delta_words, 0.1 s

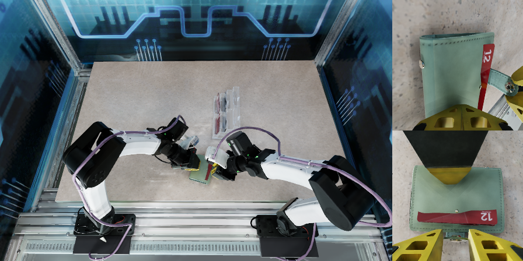R 62 889 363, -60 78 18, 27 -1 96, 21. L -5 905 373, 65 74 -18, 73 -67 -16, 0. Camera 933, -1 86 51, 100 1 0

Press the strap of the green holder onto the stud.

R left 7 down 1 away 2 tipnear 1 close 2 L right 0 tipaway 0
